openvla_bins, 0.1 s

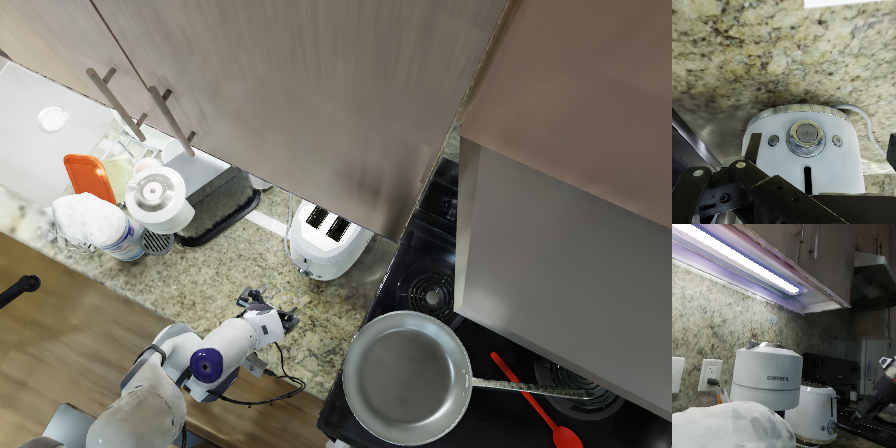R -138 188 1337, 32 -23 92, -84 -52 16, 88. Camera 1462, 0 -28 -96

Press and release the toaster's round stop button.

128 128 128 128 128 128 254
